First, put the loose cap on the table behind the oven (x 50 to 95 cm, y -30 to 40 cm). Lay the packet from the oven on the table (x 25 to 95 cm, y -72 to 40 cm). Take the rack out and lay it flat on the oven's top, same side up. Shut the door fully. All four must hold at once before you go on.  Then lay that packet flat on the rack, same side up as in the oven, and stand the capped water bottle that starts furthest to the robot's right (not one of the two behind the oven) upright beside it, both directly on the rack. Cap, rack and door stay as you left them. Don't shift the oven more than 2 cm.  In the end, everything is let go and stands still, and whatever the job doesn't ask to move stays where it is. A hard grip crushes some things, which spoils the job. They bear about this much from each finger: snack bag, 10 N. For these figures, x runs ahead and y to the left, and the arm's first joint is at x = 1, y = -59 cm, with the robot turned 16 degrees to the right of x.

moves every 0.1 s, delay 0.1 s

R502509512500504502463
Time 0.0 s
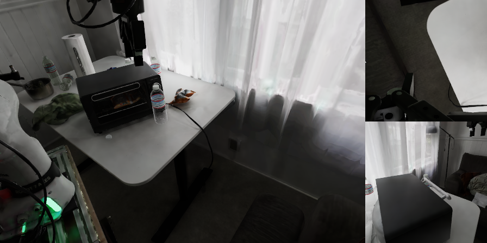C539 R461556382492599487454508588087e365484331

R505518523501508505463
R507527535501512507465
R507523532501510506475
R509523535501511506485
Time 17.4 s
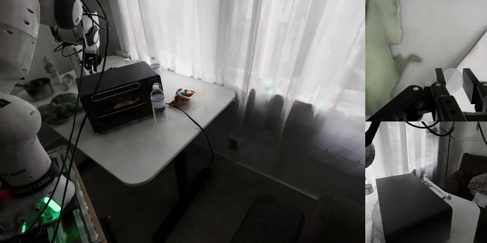C539 R360623531469593517552502585027e400518409

R486512513
R486509512
R486507511
R487505510
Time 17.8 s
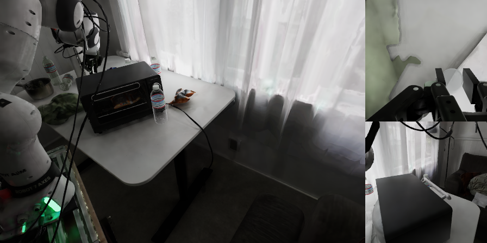C539 R359625532468593517552502585027e399520410

R488505508
R492504506
R496502503
hold
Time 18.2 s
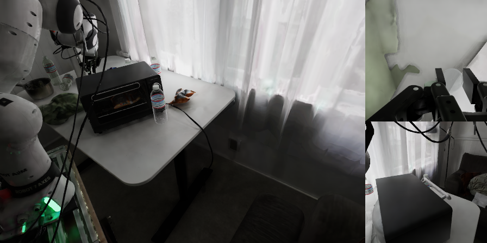C539 R356627534468593519552501585027e398521411

R502499500
R502498499
R500498498
R499499497
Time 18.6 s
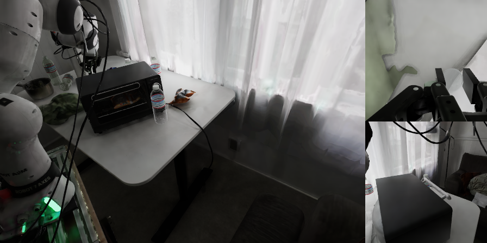C539 R356627535468593519552500585027e397522412

R499499497
R499499497
R499499497
R499499497
R500499497
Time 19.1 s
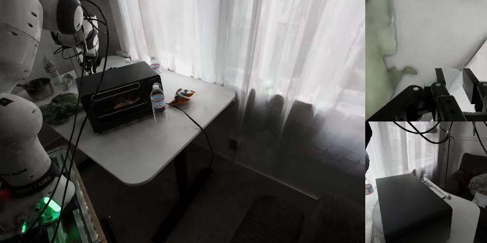C539 R356627535468593519553501585027e397522412

R493512502
R487525507
R483533510
R479541517
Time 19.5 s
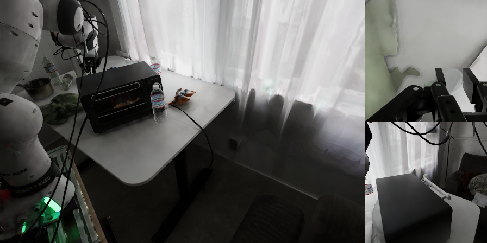C539 R354630534467593518552502585027e396524413

R478544522
R480542525
R483538525
R487533524
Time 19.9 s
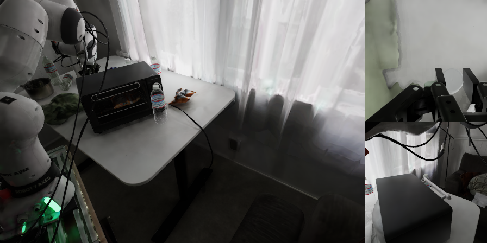C539 R347642537466593517551503586027e393532418

R490527522
R492522520
R494518517
R496516515
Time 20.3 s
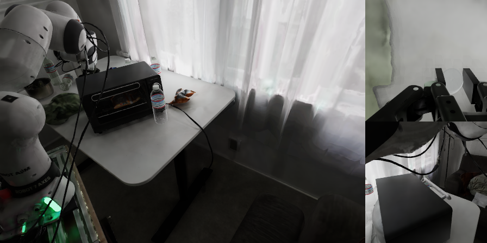C539 R344648540466592517552503586027e390540421

R497514513
R498513512
R499513510
R501514509
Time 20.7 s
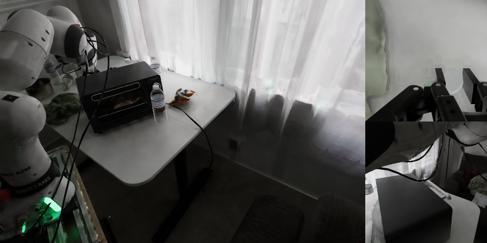C539 R343650541466592518552503586027e389543422

R502513507
R502511507501501497490
R502508507501500497490
R502506507501500497490
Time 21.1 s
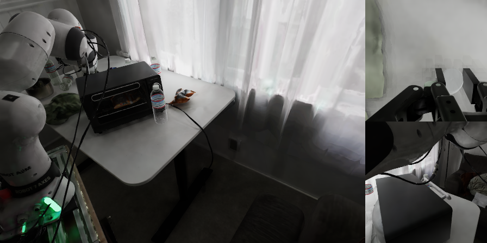C539 R343653542466592518552503585027e388545422

R502505507501500497490
R502505506501500497490
R502506504
R501505503
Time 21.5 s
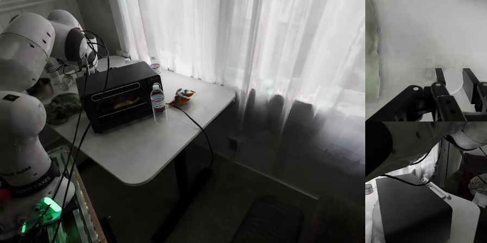C539 R343653543467593519552501585027e388546422

R501503502
hold
hold
hold
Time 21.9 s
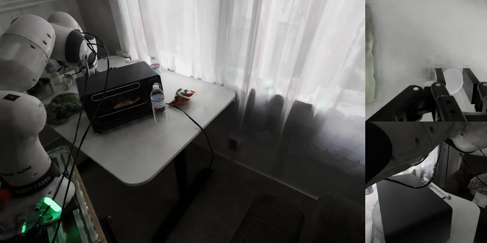C539 R343654544468593519552500585027e387547423

R500499498
R500499498
R500499498
R500499498
R500499498
R500499498
R500499498
R500499498499500500519
R500499498499500500519
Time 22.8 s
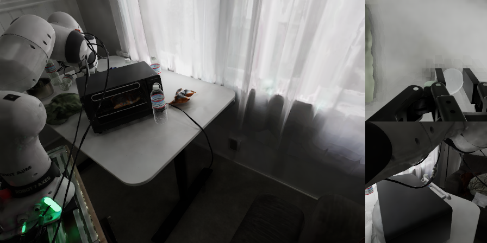C539 R343654544468593519552501585027e387548423

R500499498499500500519
R500499499500500500513
hold
hold
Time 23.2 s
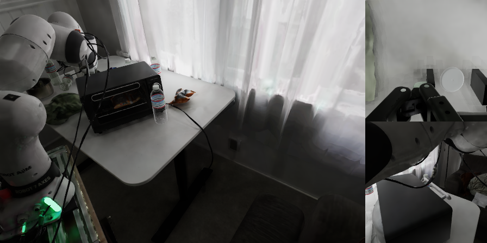C539 R343654543468593518552501585046e387548423

hold
hold
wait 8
R501477495
R503455491
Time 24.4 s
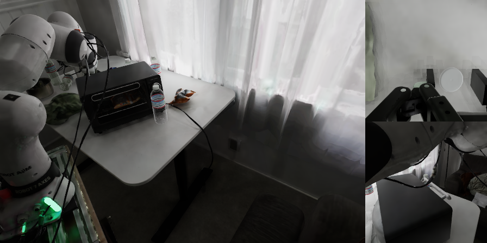C539 R343653543468593518552501585046e387545422

R505434488
R507422483
R507419478
R507421474497500502500
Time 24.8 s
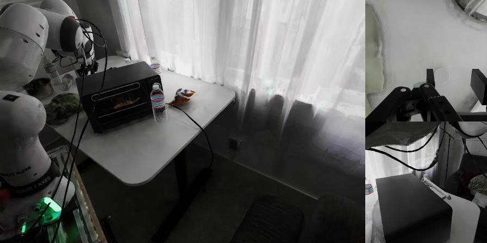C539 R344633543470593521552498585046e389533418

R506423472497500502500
R505426473497500502500
R508428471497498501500
R511429469497497501500
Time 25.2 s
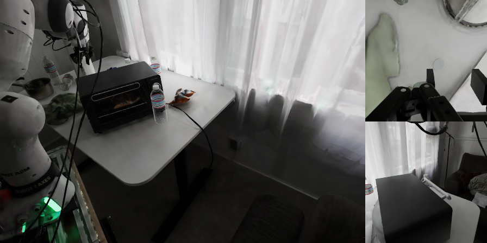C539 R347610538470593520552498585046e391518410

R521436464498494499532
R530442459498491498532
R535459458499489497530
R537472459499488497520
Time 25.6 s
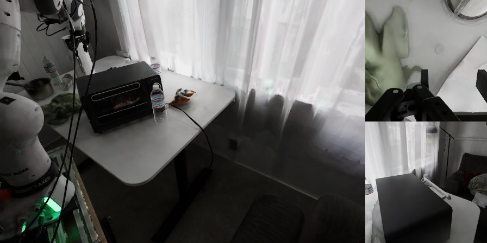C539 R355592529473595518548497587066e392506400

R535483460499487497512
R521491471499490499500
R520495472499489499500
R521497472500488498500
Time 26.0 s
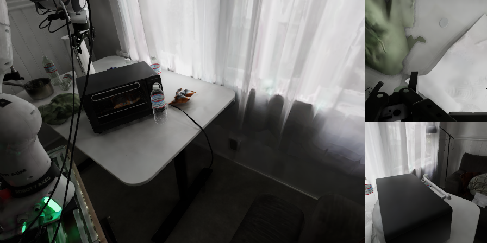C539 R366589520477596514541496591078e395499392

R527498470500486498500
R520496477500489499500
R522495476500489499500
R523495474500488498500
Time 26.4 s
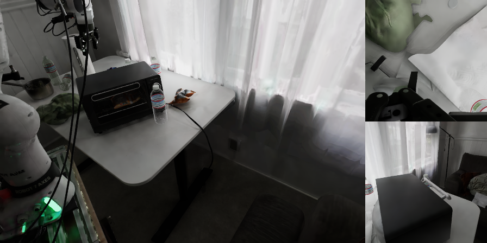C539 R375590513481597512532495594078e395495387

R528496471500486497500
R520495477501489499500
R523495477501489498500
R525495476501488498500
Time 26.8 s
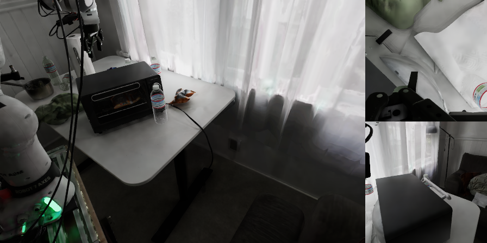C539 R384591506485598509524494597078e396492382

R529496473501487497500
R522495480501489498500
R523495479501489498500
R525495478501488497500
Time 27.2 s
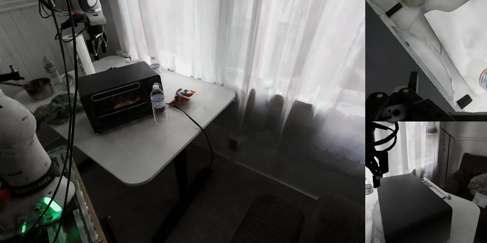C539 R393591498488599508515494599078e395489377

R530496475501486496500
R523495481501489497500
R525495480501488497500
R527496480501487496500
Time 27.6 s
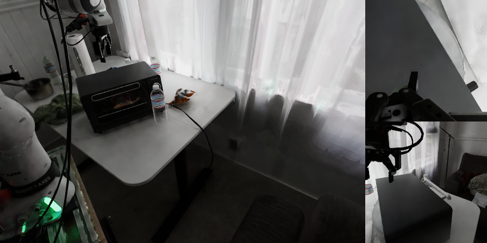C539 R402592491492599506506494600078e395487372

R532497477502486495500
R525496483502488496500
R528496483502488495500
R530496483502487494500
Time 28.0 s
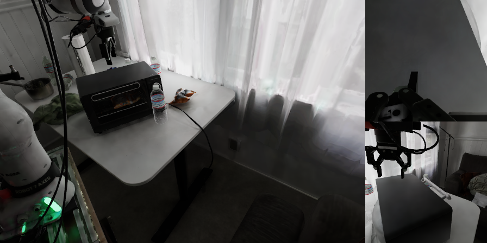C539 R410592483495600505497495600078e393486367

R535497480502485494500
R527496486503488495500
R529496485503488495500
R530496484503487494500
